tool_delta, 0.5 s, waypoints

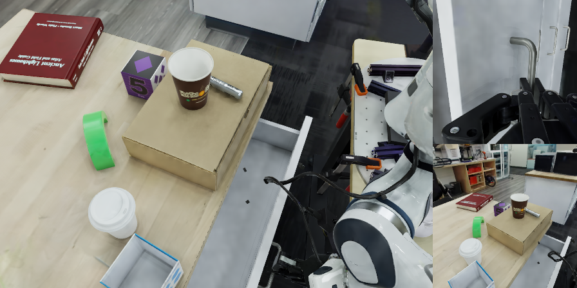R 128 768 163, -56 78 26, 72 62 -31, 9. Camera 647, 0 84 54, 100 0 0

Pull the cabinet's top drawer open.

R499536472482499500491
